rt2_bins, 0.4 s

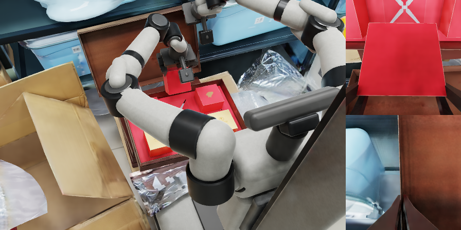R 619 -76 216, 55 -7 -83, 6 100 -4, 3. L 482 41 135, 8 4 -100, 5 100 4, 77. Camera -263 322 1082, 51 -19 -84, -34 -94 0

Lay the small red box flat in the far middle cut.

0 128 128 128 128 128 128 255 93 129 109 128 138 129 44
